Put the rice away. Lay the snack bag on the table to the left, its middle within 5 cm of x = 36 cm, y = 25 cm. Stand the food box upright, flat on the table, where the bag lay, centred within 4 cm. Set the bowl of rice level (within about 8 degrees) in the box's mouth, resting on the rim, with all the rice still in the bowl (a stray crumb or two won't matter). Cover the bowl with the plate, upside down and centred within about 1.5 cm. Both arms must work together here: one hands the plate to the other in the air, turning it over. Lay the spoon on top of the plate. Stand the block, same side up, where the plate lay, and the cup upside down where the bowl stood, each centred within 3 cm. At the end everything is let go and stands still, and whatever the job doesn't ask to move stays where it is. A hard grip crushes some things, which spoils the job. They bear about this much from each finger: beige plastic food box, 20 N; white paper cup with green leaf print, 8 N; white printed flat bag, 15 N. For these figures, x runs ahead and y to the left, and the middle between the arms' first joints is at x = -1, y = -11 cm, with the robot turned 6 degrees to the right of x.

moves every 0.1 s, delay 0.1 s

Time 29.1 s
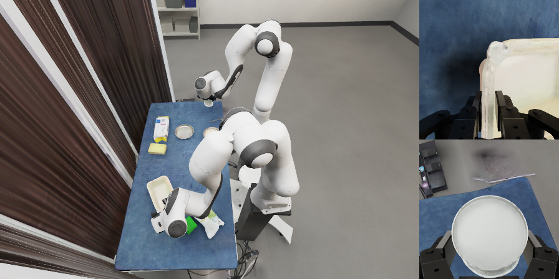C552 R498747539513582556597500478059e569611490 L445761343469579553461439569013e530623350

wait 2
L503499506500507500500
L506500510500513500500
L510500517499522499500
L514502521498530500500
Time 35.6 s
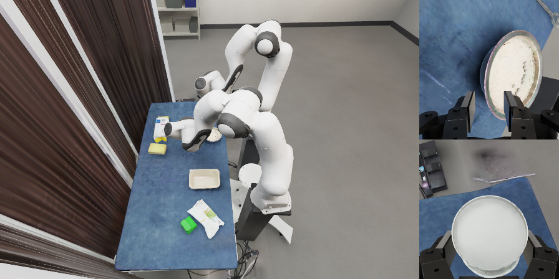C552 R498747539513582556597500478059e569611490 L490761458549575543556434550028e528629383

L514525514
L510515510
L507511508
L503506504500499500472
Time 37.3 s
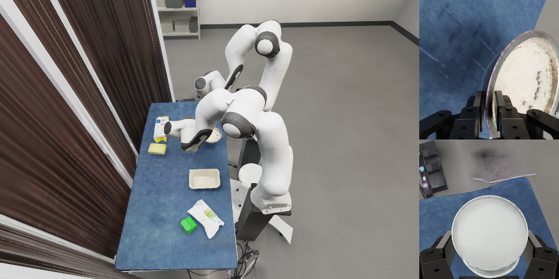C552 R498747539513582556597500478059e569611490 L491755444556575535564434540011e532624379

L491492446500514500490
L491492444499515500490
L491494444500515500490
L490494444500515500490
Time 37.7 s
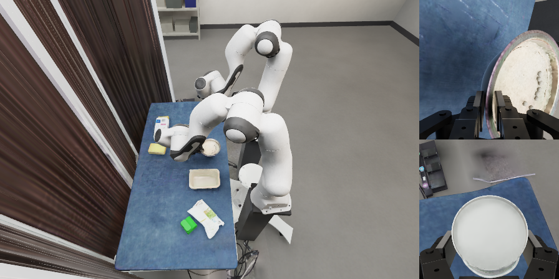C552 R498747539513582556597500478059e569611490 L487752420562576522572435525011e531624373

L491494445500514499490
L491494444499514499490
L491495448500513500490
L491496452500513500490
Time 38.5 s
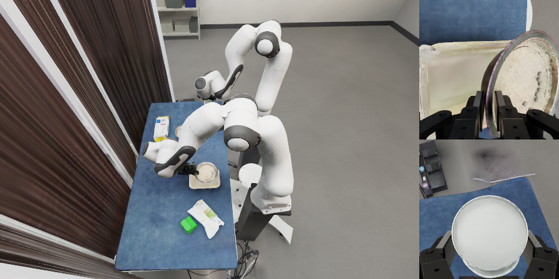C552 R498747539513582556597500478059e569611490 L481756387566575502575434503011e527625368

L499505500
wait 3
L500504500
L500509499501500501490
L500513499
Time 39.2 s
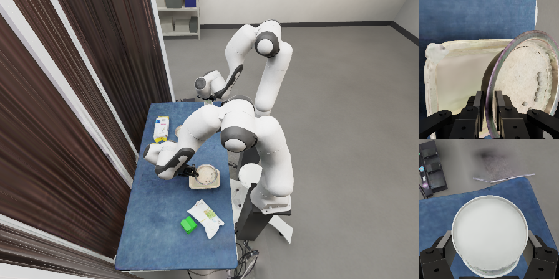C552 R498747539513582556597500478059e569611490 L481759387565576502576435503011e525627368

L501512499
L500509500502500501490
L499507501
L500504500501500501514
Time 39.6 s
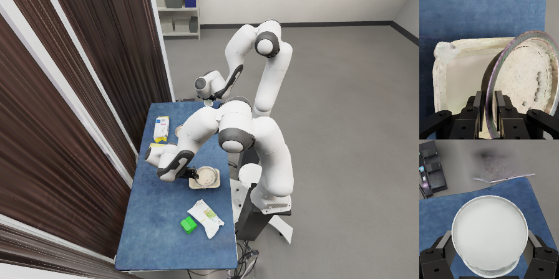C552 R498747539513582556597500478059e569611490 L481763386564577503577436502011e523628368

L501502500500500500508
L501502501500500500508
hold
hold
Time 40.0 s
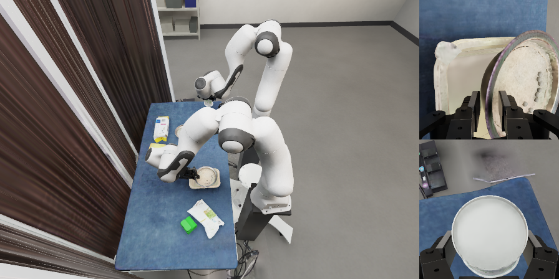C552 R498747539513582556597500478059e569611489 L481763386564577503577436502019e523628368

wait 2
R501502489500501500500 L494493500
R502504479500503500500 L488484499
R505507460500505500500 L481472498
R506508451500506500500 L479466496
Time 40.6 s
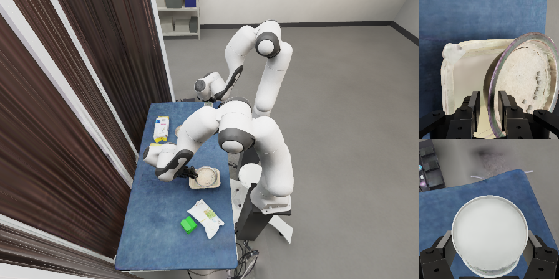C552 R498749531515582555597500474059e569611488 L477758386564577504577436502019e524628368

R508510443500506500500 L479460494
R508510441501507500500 L480457492
R508511440500507499500 L483462492
R507511440500507499500 L486470494
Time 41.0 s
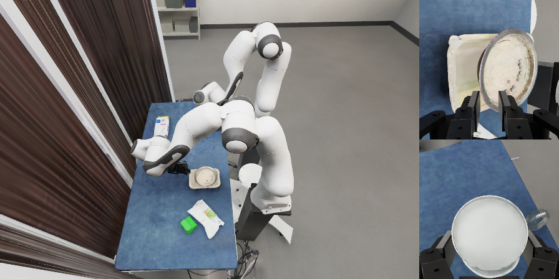C552 R502753506520582554594500465059e566611483 L468741384563577504577436502019e526626367

R506510442500507500500 L492482497
R506510443501507500500 L494487497
R506509450500506500500 L498494498
R504508458500505500500 L500498498
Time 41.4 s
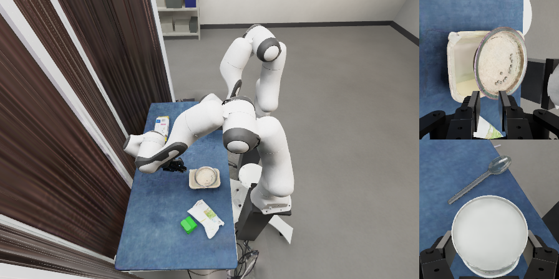C552 R504757485525582552591500458059e560613479 L465736383564577504577436502019e526626366

R503509473500504500500
R502511481
R501516492
R500518498
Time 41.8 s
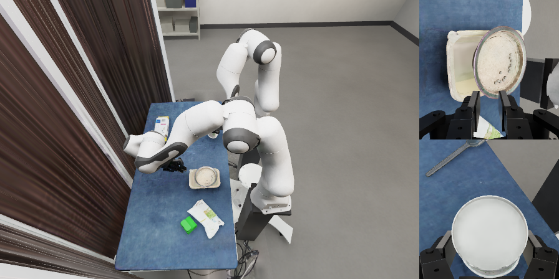C552 R506762473527582551589499454059e553616477 L465736383564577503577436502019e526626366

R499517502
R498513501
R498506500500501501517
R499502500500501501517
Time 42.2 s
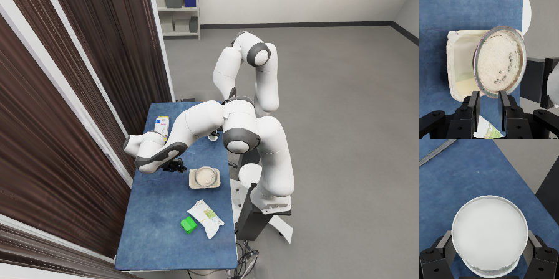C552 R506768473528582550588499453062e548618476 L465736383564577503577436502019e526626366

R499500501500500501514
R499500501500500500506
hold
hold
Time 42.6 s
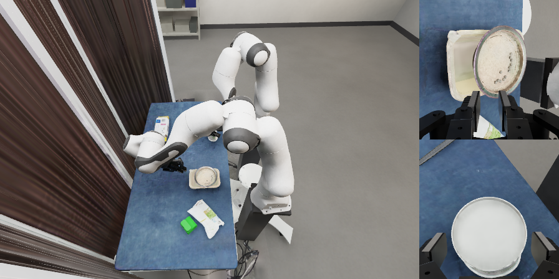C552 R505768473528582550588499453076e549617476 L465736383564577503577436502019e526626366

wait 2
R499488497
R497477494
R495460490500499501500
R494453489
R487463498493494502460
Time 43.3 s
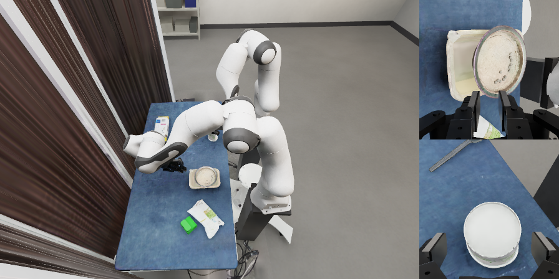C552 R503754470526582551589501454076e558614477 L465736383564577503577436502019e526626366

R478476506487489503460
R469488519481484506460
R464491522478480508460
R463493522476477510466
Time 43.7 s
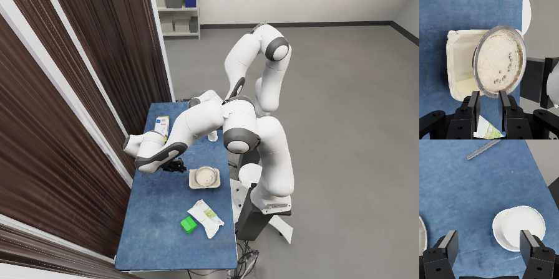C552 R489746475508594533597500476047e570611479 L465736383564577503577436502019e526626366

R467496522476476511475
R471501521478475514483
R473503522479474516492
R477507523479473520500
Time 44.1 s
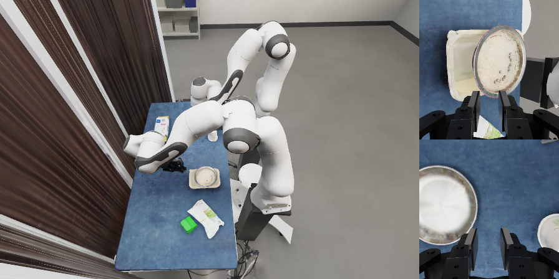C552 R477745483487599503599513507022e573610484 L465736383564577503577436502019e526626366

R477511525478469525500
R479518534478466532500e464507506
R481525544477462541500e455510509
R485531548477461547500e447513511
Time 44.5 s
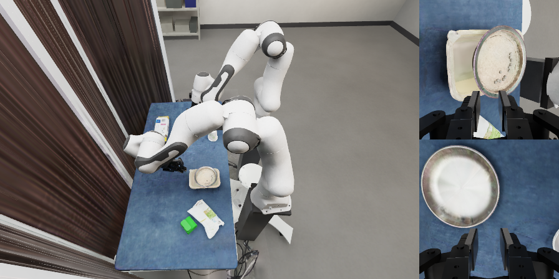C552 R474747486480596483595524522022e570610486 L465736383564577503577436502019e526626366

R485528543480465548500e450513510
R481530544479463558500e438519515
R478529544480465563500e430524519
R475528546480467568500e422531523
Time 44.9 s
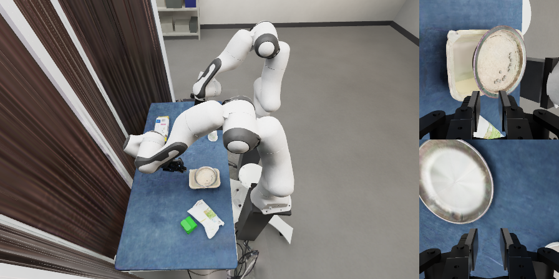C552 R479755490478590462586536535022e562612488 L465736383564577503577436502019e526626366

R470522544483473567500e425532524
R467516544487479565500e430533523
R465508542493486558500e443528520
R468502538497493548500e457523516
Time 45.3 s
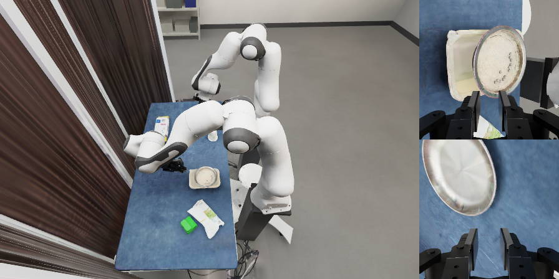C552 R478761494463571441563566540022e550617491 L465736383564577503577436502019e526626366

R475500531501497535500e471517512
R485500520502500520500e484510507
R496500505500501505500
R499498495
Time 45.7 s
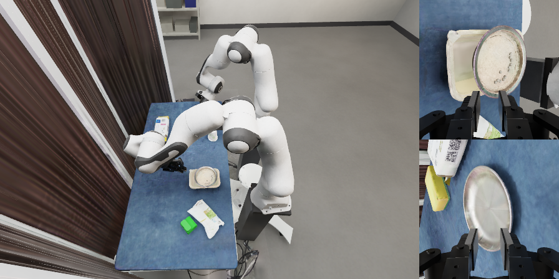C552 R472761503444557440539582542022e542621495 L465736383564577503577436502019e526626366

R499498498
hold
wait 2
R497509499
R494519497
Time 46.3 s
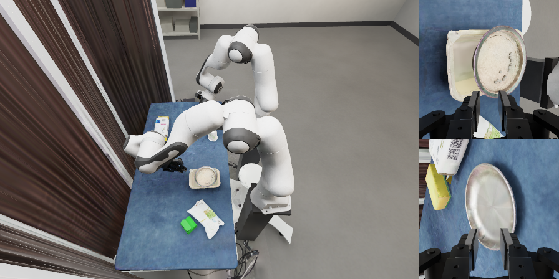C552 R471761502444557440539582541022e540622494 L465736383564577503577436502019e526626366

R491526495
R489525494
R490516494
R491512493
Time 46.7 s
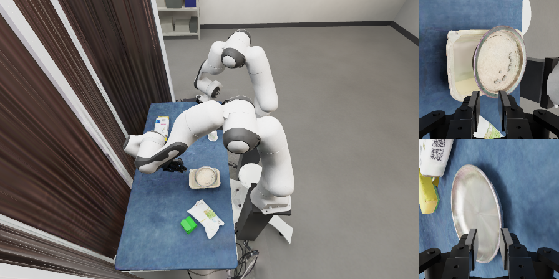C552 R468771499444557440540582542022e533628494 L465736383564577503577436502019e526626366

R492509493
R493508493
R497508498501499500478
R501507502501500500478
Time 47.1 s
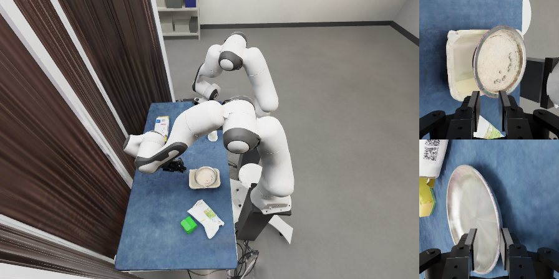C552 R466774497444557440539582542019e530630493 L465736383564577503577436502019e526626366

R502506504500500500481
R501504502500500500490
R500502501
hold
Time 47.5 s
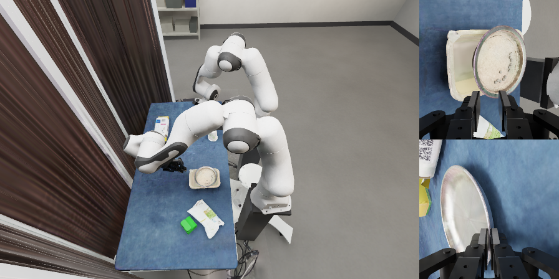C552 R466775498444558440540582542003e529631493 L465736383564577503577436502019e526626366

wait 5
R500490500 L500495503507500500507
R500479500 L501490506514500500507
R501461492498499495497 L503480510525498501500
R503453484497498490497 L504475513531498501500
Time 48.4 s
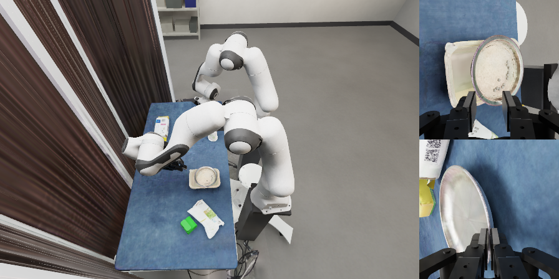C552 R466768497446559440541581541003e535626492 L466731385563575519577438488026e528624363

R504456471495495481497 L504471516535498502500
R506464462493494474497 L504472517536498503500
R507469459493493470497 L504473518536497503500
R505467460494494471497 L504473516534497504500
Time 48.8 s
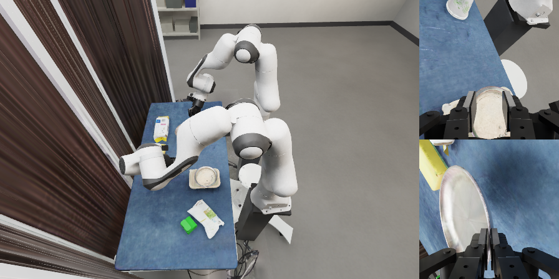C552 R468754485468566432561569539003e547618489 L467721391560561553580452464026e531622358

R506464460494493471497 L502477513528497504500
R506465461494493470497 L502481512522498503500
R505466461495493470497 L502487508515499502500
R504467461496493470497 L500491505510499501500
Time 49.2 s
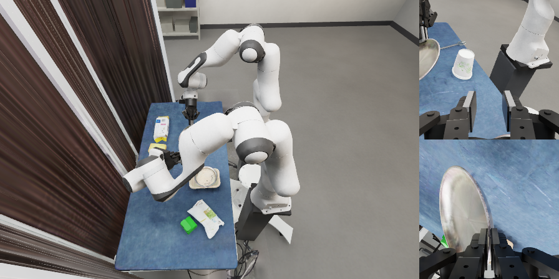C552 R471738465509565424583537541003e549617486 L468711397555538575584474452026e532622354

R504467461498494470497 L499496502505499500500
R504466461498493470497 L499499501
R504466464498494472497
R503469466498494474497 L499499501
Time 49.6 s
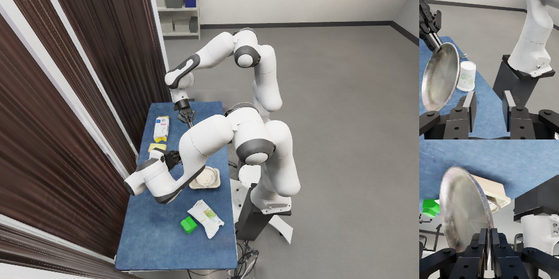C552 R473724448542550425587500549003e541621481 L468710397554535577584476452026e532622353

R502475473499495479497 L498499501
R501478477499496482497 L498499501
R500485486499498488497
R500489491499499493497
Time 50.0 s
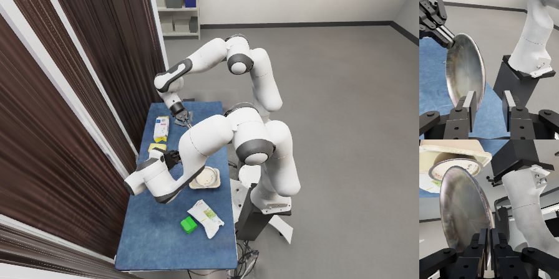C552 R474716438558537428581478554003e534626478 L468710397554535577584476452026e531622353

R500493496499500497497
R500495498
R500497500
R500498500
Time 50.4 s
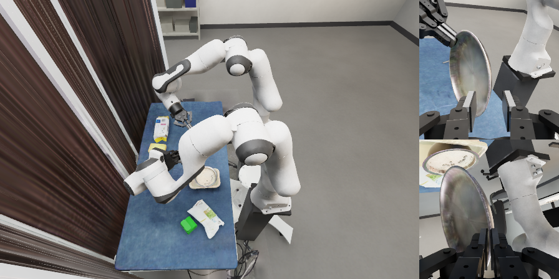C552 R474715438559535427580476554003e533627478 L468710397554534577584476452026e531622353

R500497500
R500497500
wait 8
L506503509500501501500
L512505517
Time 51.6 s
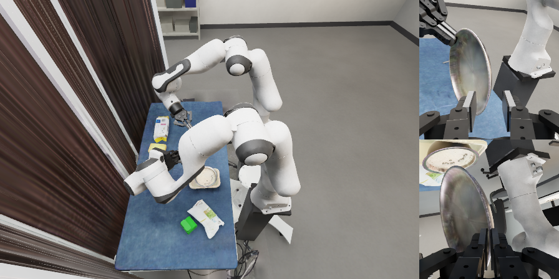C552 R474715438559534427580476554003e533627478 L468710398555534577584476451026e532622353

L515508521
L514507517
L510505511
L508505510
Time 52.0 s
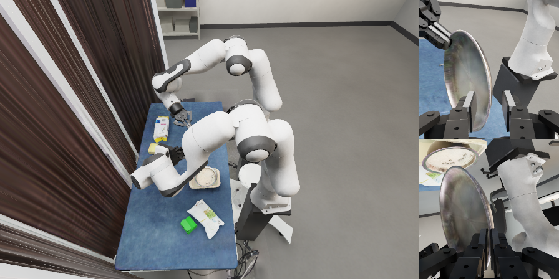C552 R474715438559534427580476554003e533627478 L474713405555534576584476451026e534621355

L505503507499500502474
L503502503499500502474
L501499499500499501478
L501500499500500500488
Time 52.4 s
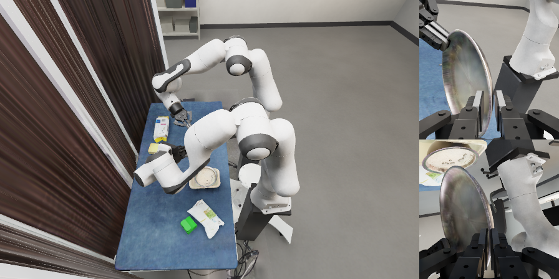C552 R474714438559534427580476554003e533627478 L475714407554536576584477451008e535620356

hold
hold
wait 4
R500500500501500500521
R500500500501500500521
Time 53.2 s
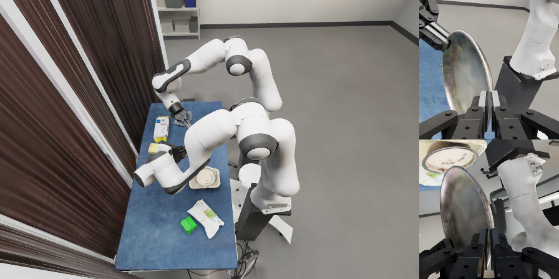C552 R474715438559534427580476554005e533627478 L475714407554536576584477451004e535620356

R500500500500500500519
R501500500500500499511 L498499501
R494497508 L499499501
R486493517
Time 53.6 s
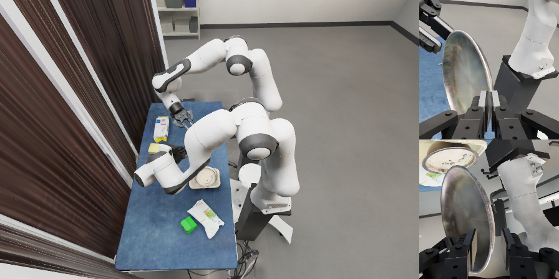C552 R473714438559535427581476554024e533627479 L475714407555536576584477451004e535620356

R484493528500498503500 L506501492500498498497
R488496532500496505500 L513502483499497497497
R504510533501491511500 L515507478496492488497
R517521534502488517500 L513512480493488480497
